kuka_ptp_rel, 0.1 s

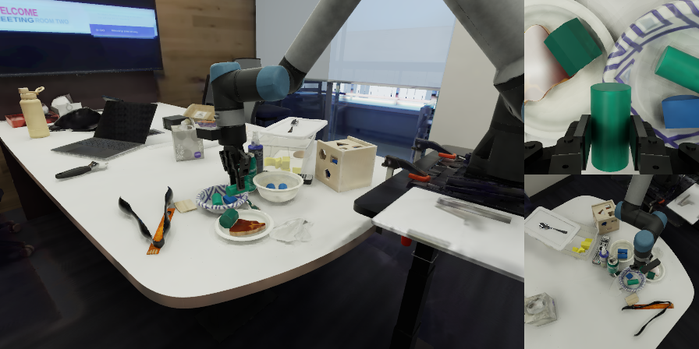R joints -164 -47 100 -136 -87 -64, 530 305 96, -13 2 -99, 98 -18 -13, 27. Camera -30 773 418, 65 -66 -38, -71 -70 0

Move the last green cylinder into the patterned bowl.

PTP_REL {A1 0.15, A2 1.54, A3 -1.50, A4 -0.01, A5 -0.88, A6 -4.63}
GRIP(0.0)
